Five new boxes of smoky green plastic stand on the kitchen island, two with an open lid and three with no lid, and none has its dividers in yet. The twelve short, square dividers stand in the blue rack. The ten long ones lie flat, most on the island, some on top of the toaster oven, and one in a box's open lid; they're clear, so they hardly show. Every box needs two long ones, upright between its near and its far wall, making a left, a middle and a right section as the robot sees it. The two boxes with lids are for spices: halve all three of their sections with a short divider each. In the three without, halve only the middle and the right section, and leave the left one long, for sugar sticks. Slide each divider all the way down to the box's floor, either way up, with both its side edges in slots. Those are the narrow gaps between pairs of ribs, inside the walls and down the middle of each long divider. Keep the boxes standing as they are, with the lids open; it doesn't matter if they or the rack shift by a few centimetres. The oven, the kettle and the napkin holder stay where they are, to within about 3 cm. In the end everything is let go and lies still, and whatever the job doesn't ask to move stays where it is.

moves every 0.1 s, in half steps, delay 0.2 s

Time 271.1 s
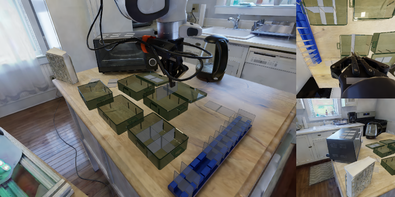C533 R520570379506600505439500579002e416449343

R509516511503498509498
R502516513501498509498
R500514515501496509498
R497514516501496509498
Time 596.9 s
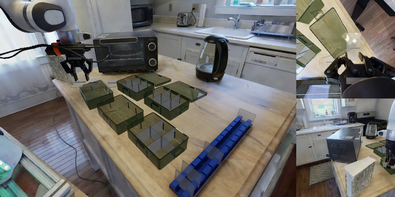C533 R417580420501600500400501499050e379438340

R497518495
R498514493
R498510493
R498506493
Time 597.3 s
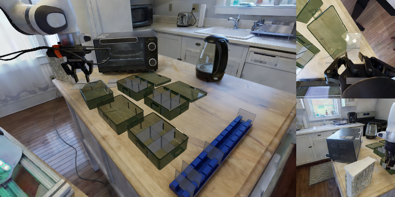C533 R417582420501600500400501499050e382438341

R498504493
R498502493
R498502493
R500502494
R500502494
R501500496
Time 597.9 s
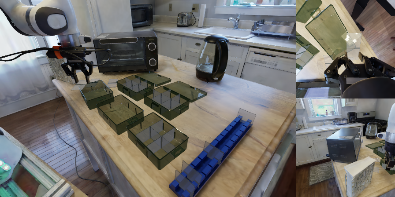C533 R417583419500600500400500499050e383438341

hold
hold
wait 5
R503498499500500500516
R501498498500500500516
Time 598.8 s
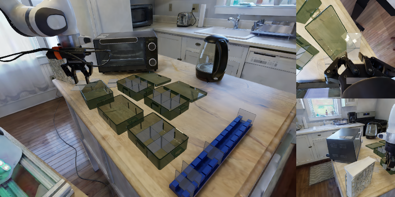C533 R417583419500600500400500499050e382438341

R501498498500500500516
R501500498500500500507
hold
hold
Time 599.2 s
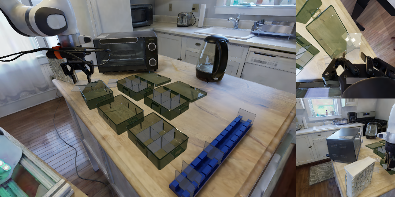C533 R417583419501600500400501499066e382438341

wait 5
R499494497501500490500
R498490493502500482500
R494488494500500473500
R489486494500500468500
R487484496500500468500
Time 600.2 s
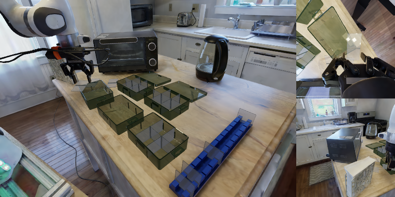C533 R417582418506600501400506499066e379438340

R489484496502500469500
R490484497502502469505
R492488498502502469505
R492490499502500469505
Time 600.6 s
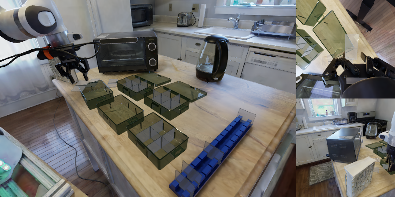C533 R415581418520598500402520499067e372438338

R491490501502500469500
R491492501502500469500
R492494504502500469500
R494494504502500469494
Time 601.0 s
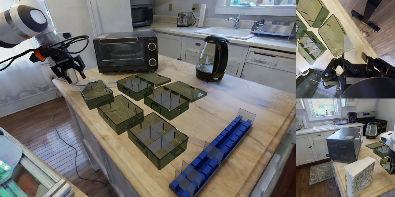C533 R413580417534594500406534499072e365438338

R495494503502500469494
R497496503502502469492
R499496504502502467500
R500496506500500466493
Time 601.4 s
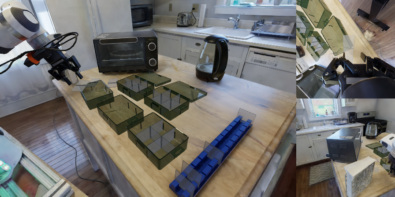C533 R411580417547588501412547499065e356440339

R502496507500500466500e435526513
R503496509500500466493e434530515
R504496514502500467500
R505494518502500467492
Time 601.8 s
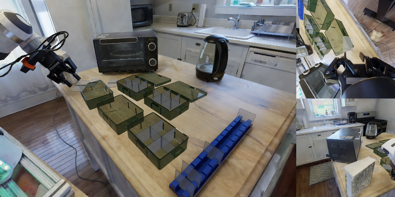C533 R410582416559581500419559499057e347444340

R505492523504500468500
R508492526503498465489
R512494527503498463492
R516494528503498470489
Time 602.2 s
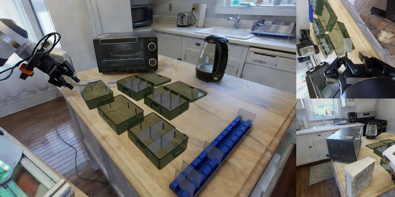C533 R411583414571570499430571499044e336450343

R517494531504498476494
R515494532505498485500
R510496533505498491500
R506498533505498497500
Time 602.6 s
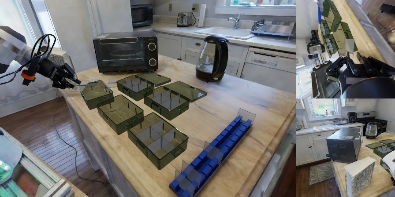C533 R415584414578562499438578499036e329456345

R500500534
R493500534506496502500
R487500534504496501500
R485500533504496501500
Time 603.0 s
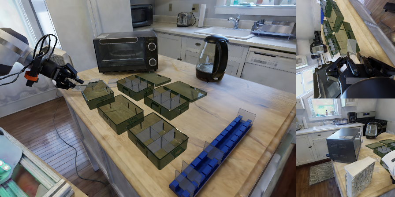C533 R417584414580561498439580499036e327458346

R485498533504496501500
R485498533506496502500
R487498527
R490500518
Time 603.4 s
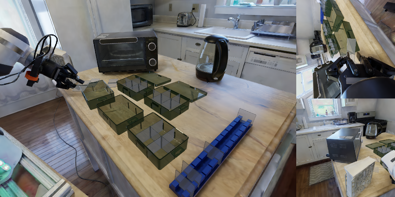C533 R417584416580561500439580499036e327458347

R495500509
hold
hold
R499502497
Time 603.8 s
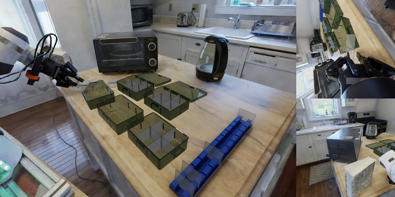C533 R416583418579561501439579500036e327458347

R499502497
R497502497
R499502496
R499502496
R499502496
R499502496
R499502496
R503502497
R508502496
R508500496500500500469
R505498497500500500469
R503488499500500500468
R502478501500500500477
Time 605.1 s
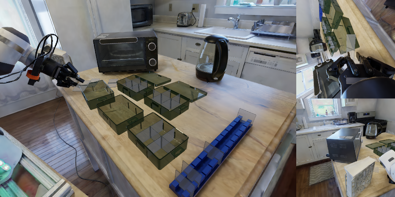C533 R417584418579561501439579500019e327458347

R504470499500500500486
R502468494497500501489
R503470490497500501491
R504472489495500503495
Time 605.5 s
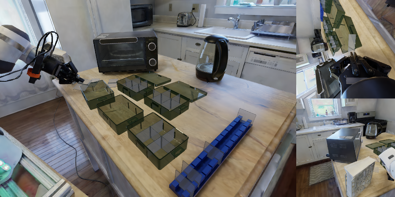C533 R418580419580560502440580501006e328457346

R500476485494500506500
R505472485494500504500
R520464471494508511500
R532460458494514517498
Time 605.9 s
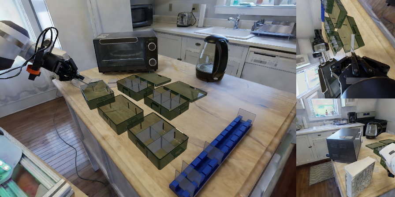C533 R419577419579561503439579502002e330454344

R548468442496520526498
R554482429496526532498
R542496436495522530498
R540502435498522533498
